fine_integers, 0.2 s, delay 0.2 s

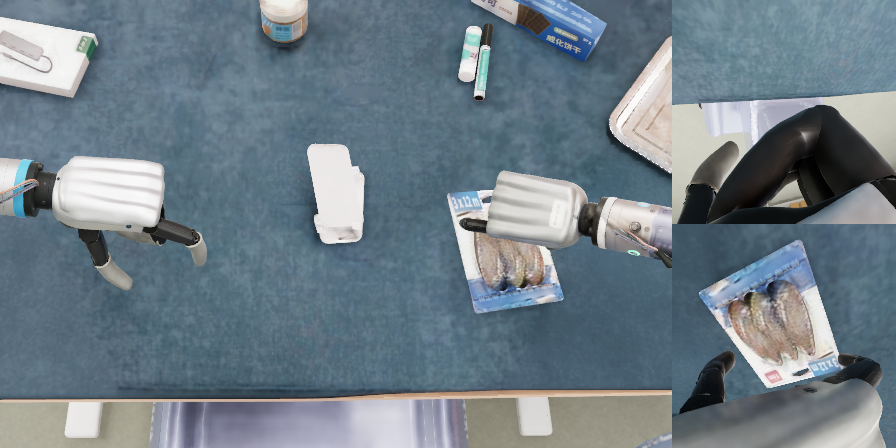R 380 -249 65, 25 -7 -97, 24 97 -1, 97, tips 15 75 134, 9 155 141, -6 83 88, -24 75 84, -40 78 72. L 274 171 163, -43 -35 -83, 23 -93 28, 75, tips -17 80 132, -8 141 145, 6 79 94, 21 77 75, 36 81 62. Camera -1 1 870, 43 -3 -90, 2 -100 4
38017,-24947,6514,3536,28619,-639,9672,1479,7495,13367,869,15466,14066,-553,8336,8814,-2430,7528,8362,-4003,7765,7186,27441,17144,16330,27164,2284,-6854,7530,-1657,8002,13171,-800,14112,14453,575,7871,9388,2118,7673,7545,3557,8097,6179

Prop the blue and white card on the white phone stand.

37379,-25789,5045,2734,28340,-636,10369,1479,7565,13325,855,15380,14087,-553,8336,8814,-2430,7528,8362,-4003,7765,7186,27461,17119,16316,27152,2286,-6858,8095,-1657,8056,13127,-789,14042,14457,575,7871,9388,2118,7673,7545,3557,8097,6179
